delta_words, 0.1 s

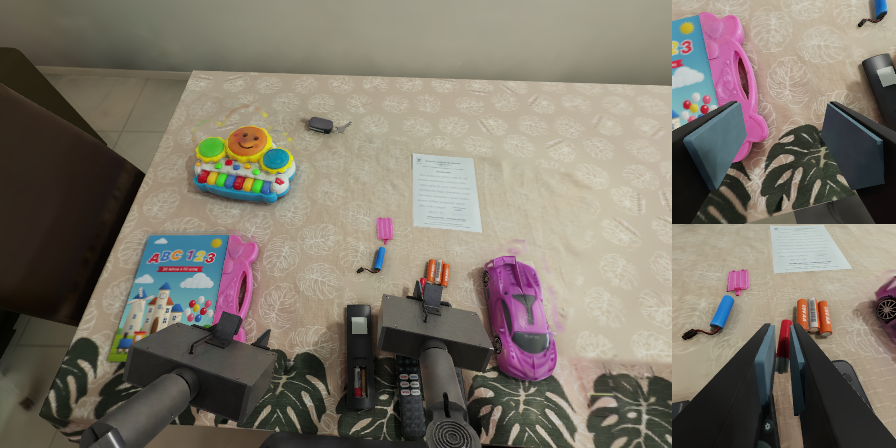R 157 555 161, 15 66 74, 98 0 -20, 10. L -147 508 78, 15 87 48, 96 -1 -28, 59. Camera 608, 0 88 48, 100 0 0

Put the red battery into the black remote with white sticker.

R left 19 up 5 near 37 tipnear 2 ccw 4 tipleft 1 close 10 L right 0 close 2
